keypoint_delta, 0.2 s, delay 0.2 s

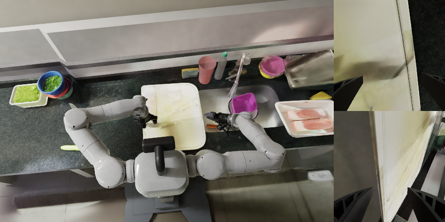R 252 1178 585, -78 49 38, -55 -84 -5, 48. L -144 1171 530, 9 99 6, -99 8 7, 90. Camera 1219, -1 88 47, 100 2 0

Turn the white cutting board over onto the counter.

R495506500503503500499495499 L498496501502500501502499501
